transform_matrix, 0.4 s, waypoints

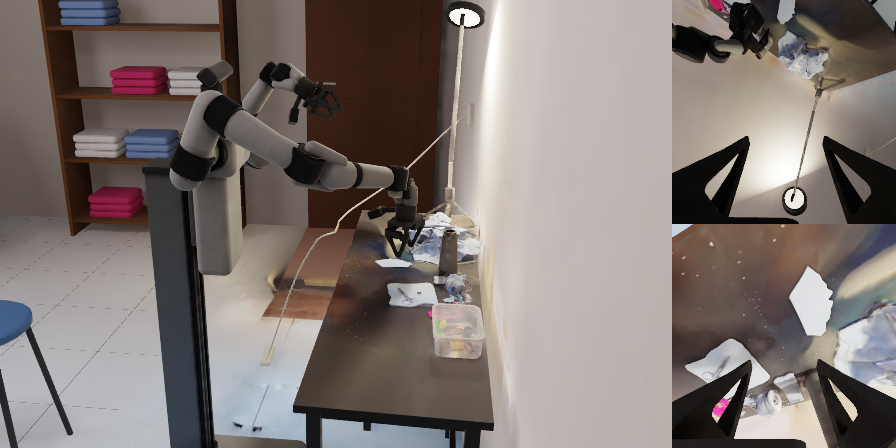R 492 55 80, 0 4 -100, 41 91 3, 80. L 278 252 420, 81 1 -59, -31 86 -40, 89. Camera 494 -1752 807, -10 93 -34, 99 11 0
right matrix: -0.913 0.408 -0.003 0.492 0.408 0.912 0.039 0.055 0.019 0.034 -0.999 0.080; gripper: 0.080
left matrix: -0.506 -0.305 0.807 0.278 -0.507 0.862 0.008 0.252 -0.698 -0.405 -0.591 0.420; gripper: 0.089

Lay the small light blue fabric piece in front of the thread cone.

right matrix: -0.998 -0.061 -0.007 0.459 -0.061 0.998 -0.002 0.129 0.007 -0.002 -1.000 0.074; gripper: 0.081
